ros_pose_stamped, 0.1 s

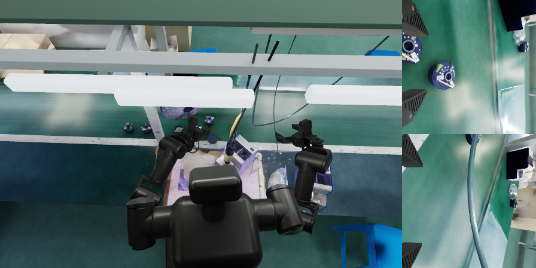R 488 -451 156, 77 29 -57, 37 -93 2, 108. L 605 -8 72, 73 -29 -61, -35 -94 2, 82. Camera -128 41 1204, 51 -3 -86, -8 -100 -1
right_pose: {position: {x: 0.4881, y: -0.4506, z: 0.1562}, orientation: {x: -0.869, y: -0.172, z: -0.459, w: 0.076}}
right_gripper: {position: 0.1078}
left_pose: {position: {x: 0.6051, y: -0.0076, z: 0.0716}, orientation: {x: 0.885, y: -0.157, z: 0.430, w: 0.088}}
left_gripper: {position: 0.0816}

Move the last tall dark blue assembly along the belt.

left_pose: {position: {x: 0.6240, y: -0.0254, z: 0.0690}, orientation: {x: 0.886, y: -0.176, z: 0.420, w: 0.087}}
left_gripper: {position: 0.0817}
